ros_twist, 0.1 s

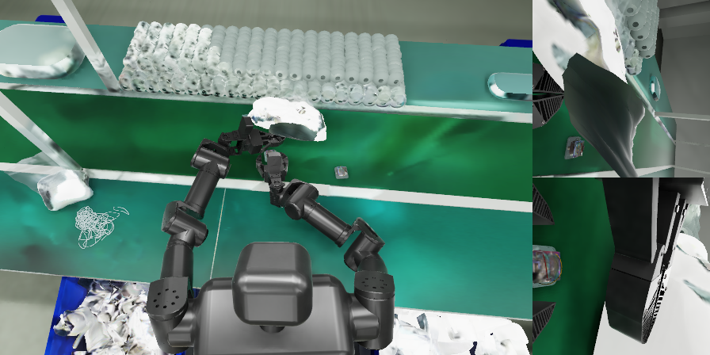R 636 -19 51, 91 8 -40, 9 -100 0, 75. L 656 -65 144, 25 -93 -27, -96 -27 0, 0. Camera -46 7 1196, 45 0 -89, -3 -100 -1

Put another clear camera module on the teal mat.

right_twist: {linear: {x: 0.006, y: -0.003, z: -0.004}, angular: {x: 0.00, y: 0.00, z: 0.00}}
right_gripper: {position: 0.074}
left_twist: {linear: {x: 0.000, y: 0.000, z: 0.000}, angular: {x: 0.00, y: 0.00, z: 0.00}}
left_gripper: {position: 0.000}
